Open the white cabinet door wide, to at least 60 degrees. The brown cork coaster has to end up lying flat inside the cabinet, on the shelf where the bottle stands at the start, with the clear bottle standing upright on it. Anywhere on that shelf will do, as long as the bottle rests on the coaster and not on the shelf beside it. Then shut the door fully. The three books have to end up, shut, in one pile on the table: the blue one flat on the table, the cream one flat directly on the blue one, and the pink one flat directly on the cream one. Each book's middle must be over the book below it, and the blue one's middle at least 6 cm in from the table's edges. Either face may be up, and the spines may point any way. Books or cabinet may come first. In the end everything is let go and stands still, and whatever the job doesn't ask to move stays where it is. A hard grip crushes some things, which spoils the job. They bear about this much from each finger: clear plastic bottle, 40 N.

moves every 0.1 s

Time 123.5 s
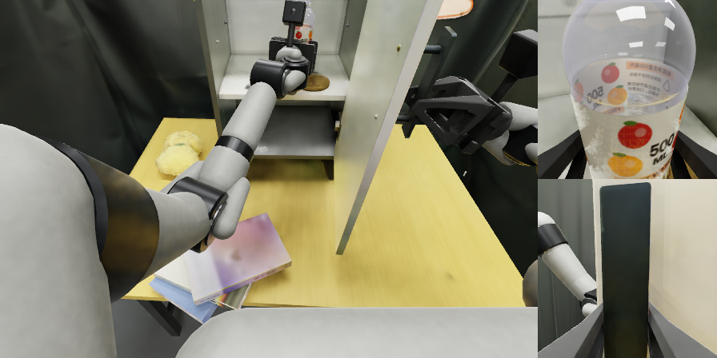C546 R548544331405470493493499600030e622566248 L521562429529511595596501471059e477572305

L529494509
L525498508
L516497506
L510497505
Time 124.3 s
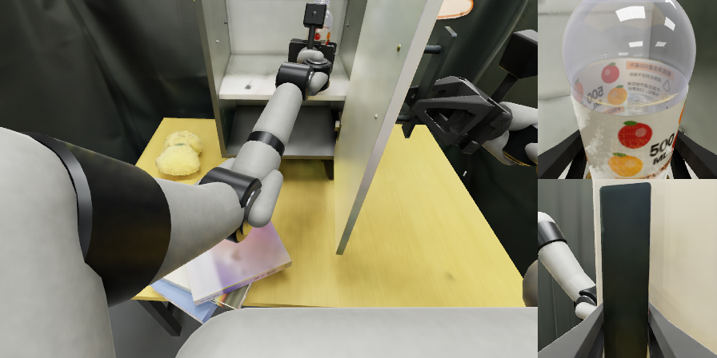C546 R548544331405470493493499600030e622566248 L533564432529510595596500471059e489568307

hold
hold
L499500501
L499499501
L498498501
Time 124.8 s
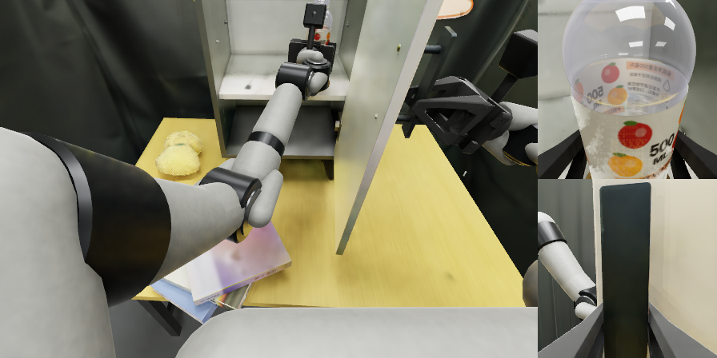C546 R548544331405470493493499600030e622566248 L533564432529510595596500471059e489569307

L499498501
hold
hold
hold
hold
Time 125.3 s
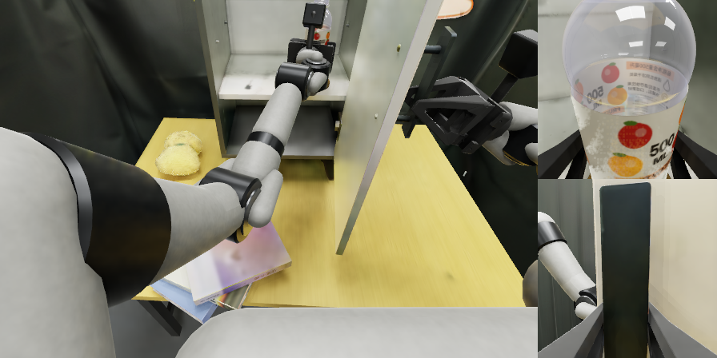C546 R548544331405470493493499600030e622566248 L532564432529509595596500471059e489569307

L500500500500500500531
L500499500500500500531
L500499500500500500520
hold
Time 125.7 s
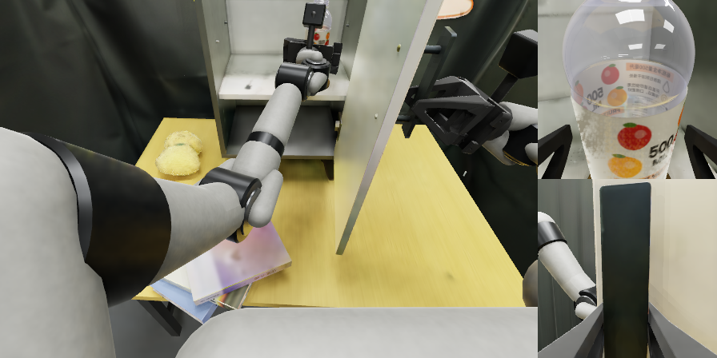C546 R548544331405470493493499600030e622566248 L533564432529509595596500471089e489569307

hold
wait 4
L499500497
L498500494
L496501488
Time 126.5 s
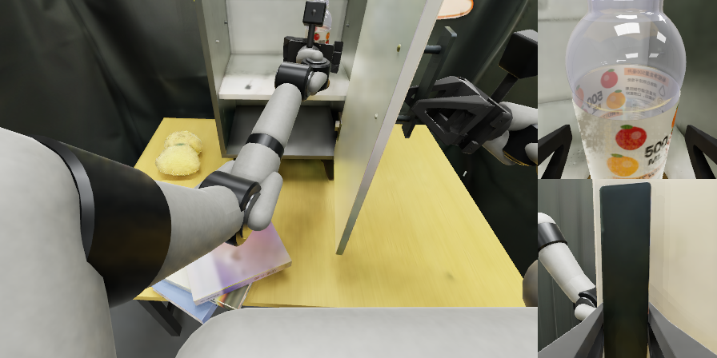C546 R548544331405470493493499600030e622566248 L533562431530508595595500470089e488571305

L494504484
L489506477e495529483
L488507472e495533478
L489507466
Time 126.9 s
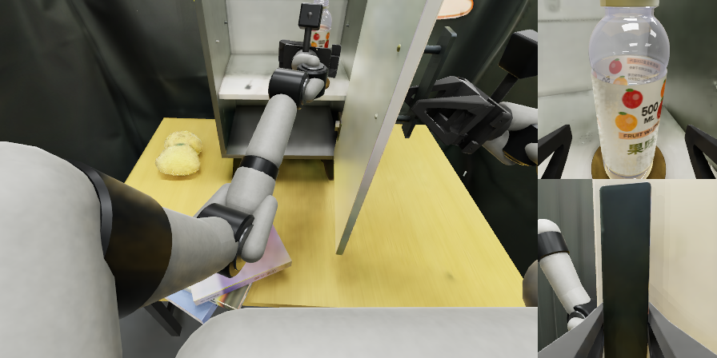C546 R548544331405470493493499600030e622566248 L530561423529508595596500471089e486580300

L489508463
L486507466
L488508469e498524475
L492507477e505519480
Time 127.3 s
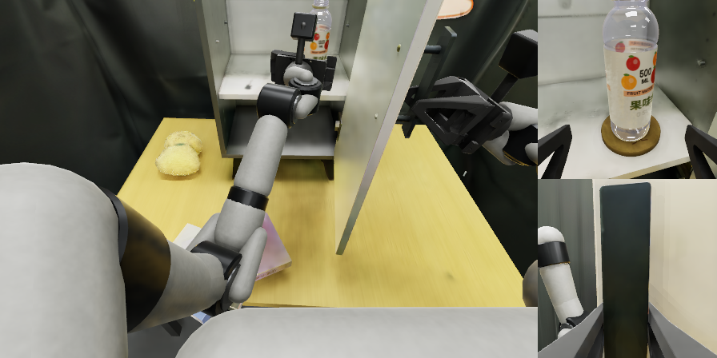C546 R548544331405470493493499600030e622566248 L525562409529508595596501471089e482590291

L497506484
L502502492
L501499496
hold
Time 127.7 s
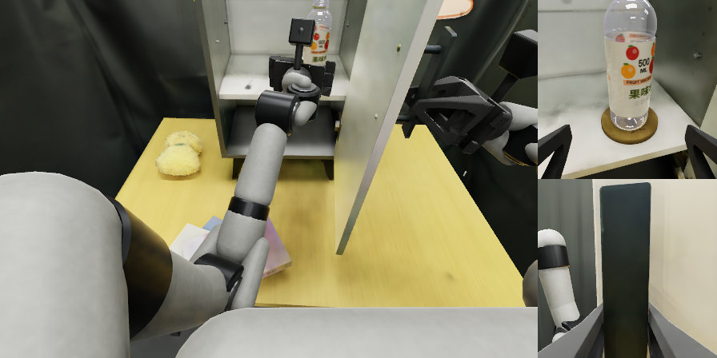C546 R548544331405470493493499600030e622566248 L524563405529509595596500471089e483593288

hold
hold
hold
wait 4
R500499500500501500505 L496500497
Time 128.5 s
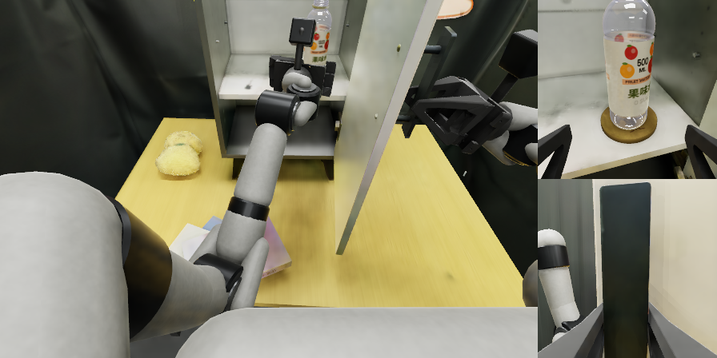C546 R548544331405470493493499600030e622566248 L524563405529509595596500471089e483593288

L490500495
R496500501 L480502490
R491499501500502501500 L472504486498501500500e491511485
R484499503500504502500 L459505481497501500500e485514481
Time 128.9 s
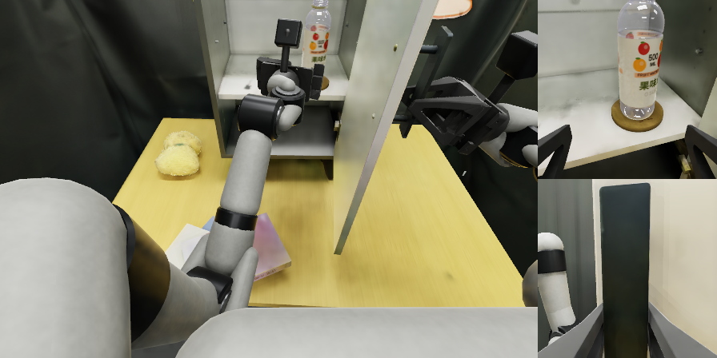C546 R546544331405469495495500600030e622566248 L516563400531510595595500469089e478597284

R480499504500505502500 L454505477497501501500
R476499506501506502500 L451507475497501501500
R473499508501507503500 L452507474497501501500
R469499511500509503500 L451507474
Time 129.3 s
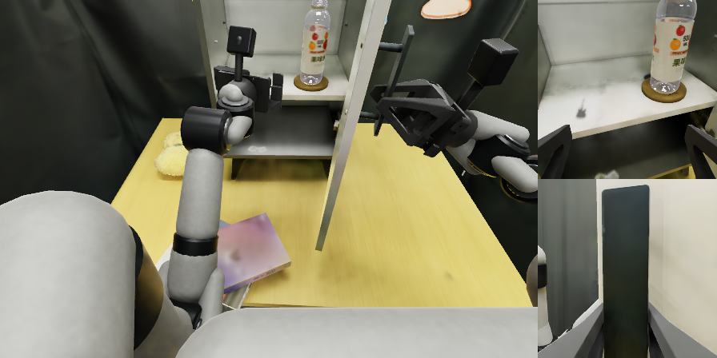C546 R537543333407464501501499600030e622566250 L498564391531513594595500469089e470602276

R467499513500511502500 L453506474498502501500
R466499516501512502500 L453507474497502501500
R467498518501513502500 L453506474497502501500
R467498522501514501500 L451506474497501502500
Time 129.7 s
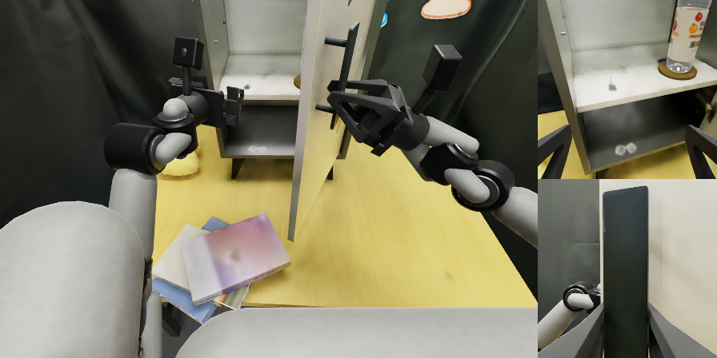C546 R521543338410459517519499598030e616574258 L475565379535516593594498465089e449600264

R467498524500515501500 L449505474497500503500
R467498528500516501500 L452506474497500503500
R467498530500516501500 L453508475497501503500
R468498533501517500500e468515530 L463508478497502501500
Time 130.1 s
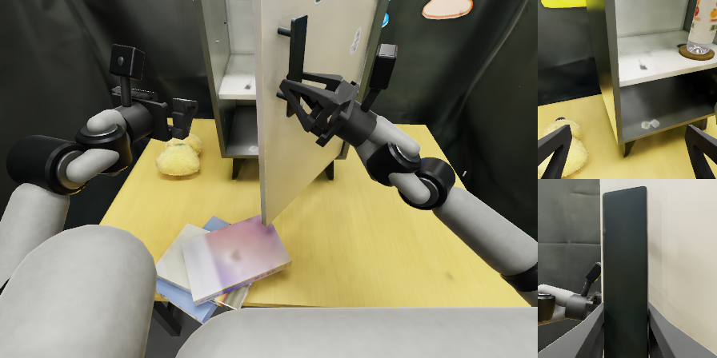C546 R508544346416458533536500593030e605584265 L457566370534519592594501465089e429591250

R469498534500517500500e468510531 L470507482
R471497537501517500500 L479505488
R472498537500516500500 L482504492e495494487
R474498539500516499500 L492502496e493492492
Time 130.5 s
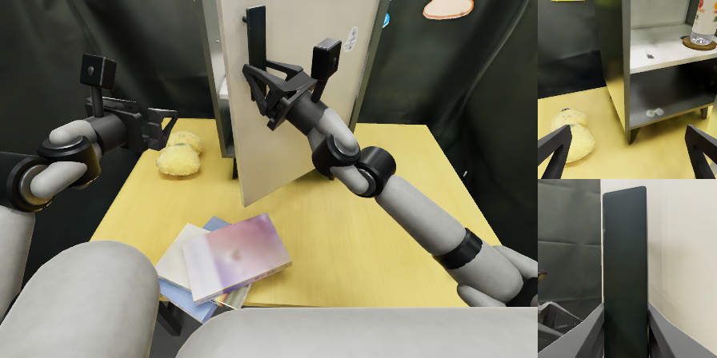C546 R493544361427457553558500581030e588589278 L448567364535521591593500464089e428590242

R476499540500516499500 L495500499
R478498541500517499500 L498499501
R480498542499517500500 L497499501
R483498542500517500500e447504514 L497498501
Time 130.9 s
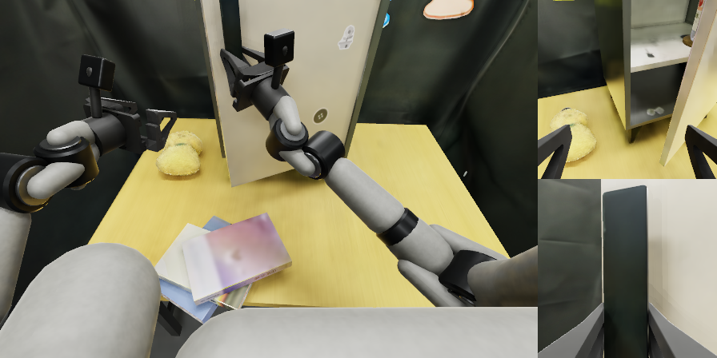C546 R484544375439457567574500568030e573590287 L448568363535521591593500464089e427589241

R485498543500516500500e444503510 L497498501e493491497
R487498543499516500500 L497499500e491490497
R489498543499516500500 L497500500
R492497540499514500500e453486511 L498499500
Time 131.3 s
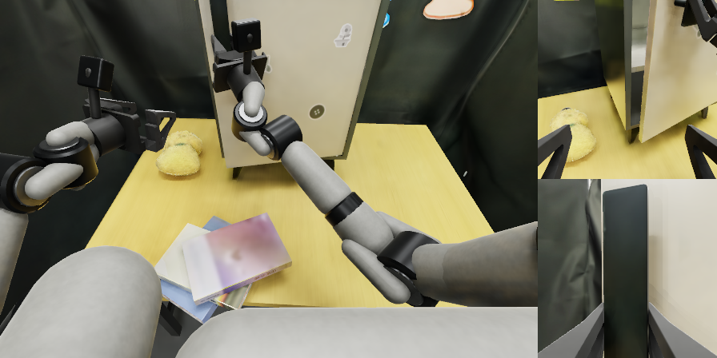C546 R477544395458458580589499546030e550587294 L447568363535521591593500464089e426587240

R493497536499512500500e454486507
R495497528499510501500
R496497523500508500500 Le492490498
R497497516500505499500 Le491489497
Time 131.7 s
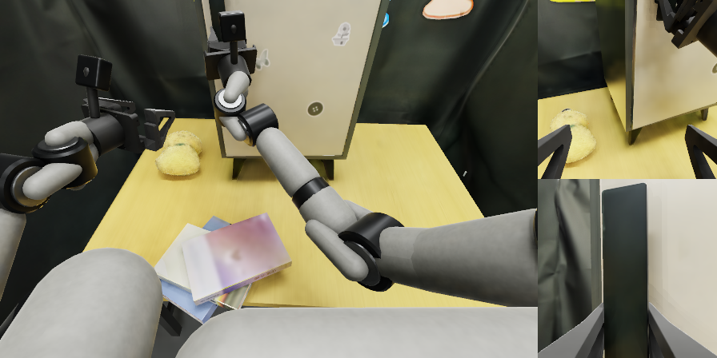C546 R476544406470459586594500533030e537581297 L447567364535520591593500464089e425586240

R498496511500503499500e480493499
R499496505e485499496
R500497502
R499496501
